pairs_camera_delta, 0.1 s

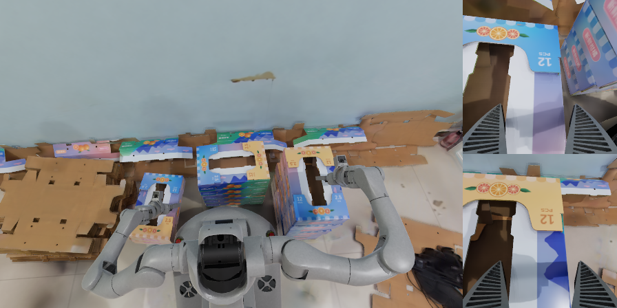R 499 119 1300, 8 11 99, 99 -7 -7, 119. L -365 300 1535, 16 5 99, 99 1 -16, 112. Camera 1746, -1 -50 -86

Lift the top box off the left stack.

R: grip=+1 | L: position x=-1 y=-4 z=+0 rotation rx=+0.4 ry=-0.1 rz=+0.1 grip=-13
